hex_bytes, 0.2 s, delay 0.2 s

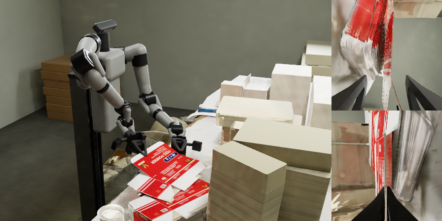R -87 712 1418, 54 34 -77, -31 93 20, 2. L 63 753 1496, 6 4 -100, 6 -100 -4, 49. Camera 841, 0 34 94, 100 0 0

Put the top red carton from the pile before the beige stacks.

800800800800800800FFF7F980780B80C7FB7FAE98
